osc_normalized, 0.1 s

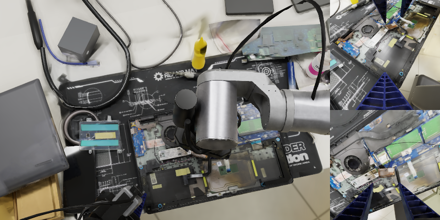R 339 -107 61, 1 0 -100, -58 -82 -1, 53. L 284 46 53, 37 -67 -64, -88 -48 0, 0. Camera 208 20 933, 28 -9 -96, -31 -95 0

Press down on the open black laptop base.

[-0.003, -0.001, -0.004, 0.000, 0.000, 0.000, 0.00, -0.001, 0.000, -0.006, 0.000, 0.000, 0.000, 1.00]
